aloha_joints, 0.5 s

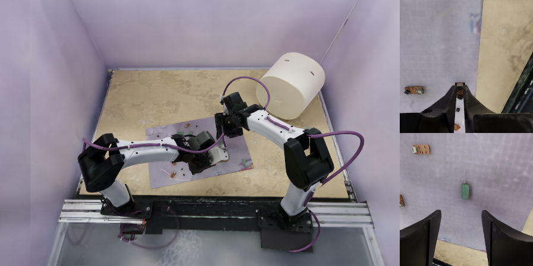R joints 33 103 72 -33 -6 18, 319 -64 75, 31 33 -89, 32 -92 -23, 54. L joints -56 94 56 -30 7 14, 169 27 42, 9 -37 -93, -95 -30 3, 7. Camera -139 -23 915, 48 7 -87, 8 -100 -3
[-0.984, 1.639, 0.978, -0.531, 0.118, 0.248, 0.08, 0.572, 1.792, 1.259, -0.569, -0.106, 0.307, 0.62]

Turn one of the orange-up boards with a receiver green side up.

[-0.728, 1.559, 0.995, -0.510, 0.463, 0.159, 0.00, 0.418, 1.629, 1.062, -0.350, -0.474, 0.402, 0.61]
